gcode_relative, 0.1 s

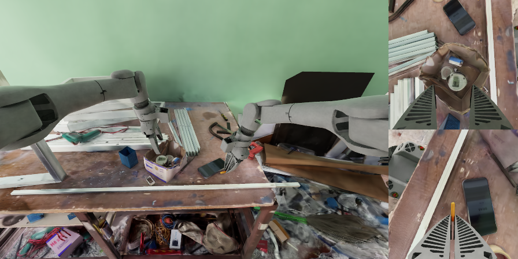R 604 -147 56, -1 21 -98, 91 41 8, 6. L 663 196 167, 16 -14 -98, -99 -2 -16, 81. Base. Camera 49 24 655, 84 0 -54, 0 -100 1

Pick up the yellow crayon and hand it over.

T1 G91 G1 X-6.3 Y9.6 Z12.9 A3.2 B1.2 C-3.8 S0.0
T2 G91 G1 X0.0 Y0.0 Z0.0 A0.0 B0.0 C0.0 S83.5
